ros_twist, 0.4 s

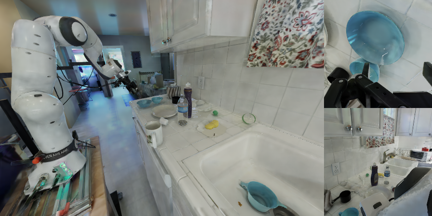R 522 391 128, 45 -28 -85, -19 90 -39, 80. Camera 217 -603 376, 46 80 -38, 85 -52 -7

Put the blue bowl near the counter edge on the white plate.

twist: {linear: {x: -0.003, y: 0.037, z: -0.005}, angular: {x: -0.02, y: 0.04, z: 0.05}}
gripper: {position: 0.080}
